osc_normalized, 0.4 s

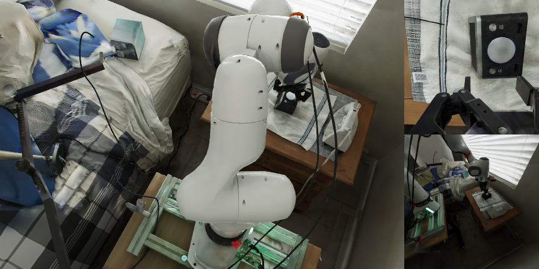R 569 -41 375, 2 4 -100, -3 -100 -4, 65. Camera -202 -3 1433, 41 17 -89, 40 -92 1

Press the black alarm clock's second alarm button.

[-0.003, 0.002, 0.000, 0.001, 0.004, -0.005, 0.58]
